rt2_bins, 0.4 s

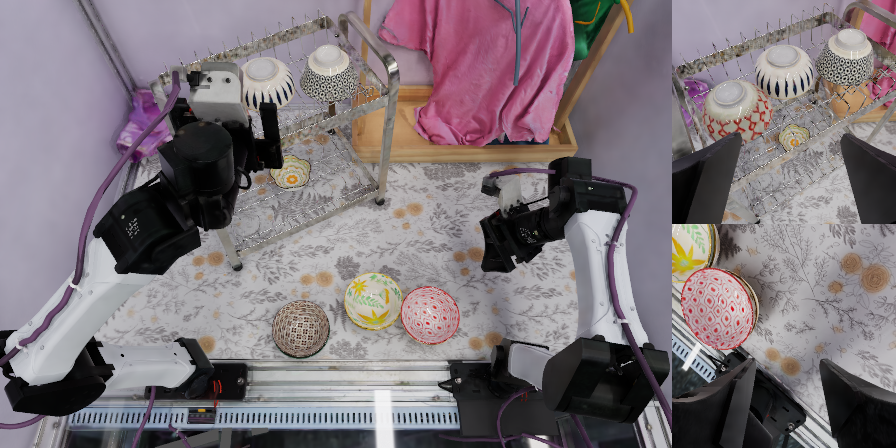R 192 -274 190, 24 47 -85, 62 -74 -24, 54. L 270 155 474, 99 -6 -11, -6 -100 -2, 81. Camera -181 12 965, 50 1 -87, 0 -100 -1

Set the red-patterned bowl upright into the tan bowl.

0 128 128 128 128 129 128 103 128 128 128 128 128 128 26
